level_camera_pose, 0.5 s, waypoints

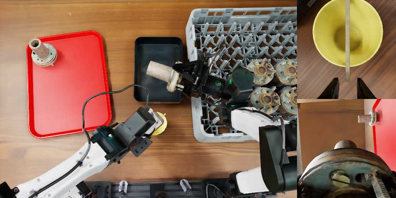R 83 698 297, -95 2 32, 1 100 -3, 93. L -18 811 136, 29 92 26, 67 0 -75, 22. Camera 909, 0 95 30, 100 0 0
R521674324405502532501600497093 L495703284529592526567500425022

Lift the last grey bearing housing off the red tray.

R524674325408516535518598503052 L483692292526591532577501436076
